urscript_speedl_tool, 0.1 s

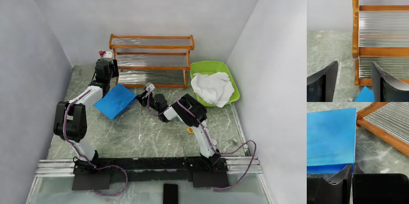R -87 886 596, -78 3 62, 62 13 77, 2. L -236 742 706, -1 24 97, 100 0 1, 51. Camera 956, 1 85 53, 100 -2 0

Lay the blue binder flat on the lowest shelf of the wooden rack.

speedl(in_tool([0.007, 0.105, -0.086, -0.72, 0.01, -0.04]), a=5) # right
rq_move(255) # right
speedl(in_tool([0.000, 0.000, 0.000, 0.00, 0.00, 0.00]), a=5) # left
rq_move(110) # left
